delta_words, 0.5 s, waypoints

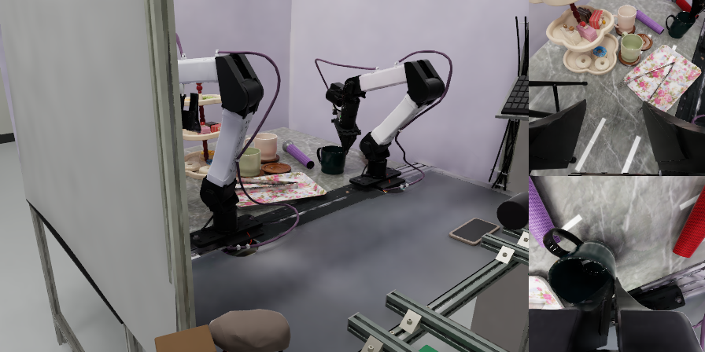R 288 500 1553, -6 93 36, 99 0 15, 6. L -228 333 1264, 37 35 86, 92 0 -39, 85. Camera 583, 0 36 93, 100 0 0

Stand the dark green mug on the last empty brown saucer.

R left 2 up 54 away 2 tipaway 1 close 6 L right 0 open 1
